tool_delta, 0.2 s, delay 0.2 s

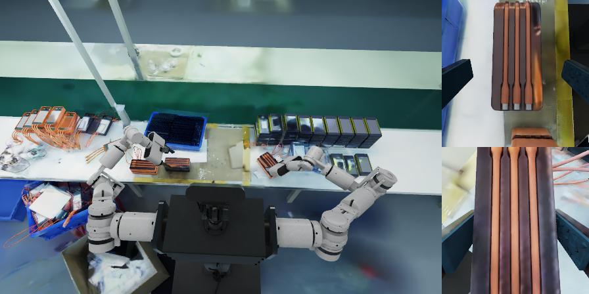R 299 1245 617, -27 86 43, 84 -1 54, 67. L -290 1249 661, 49 87 -2, -4 0 -100, 93. Camera 1349, 0 86 51, 100 0 0

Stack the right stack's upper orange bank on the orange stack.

R500500500500500500459 L554502521490503513501
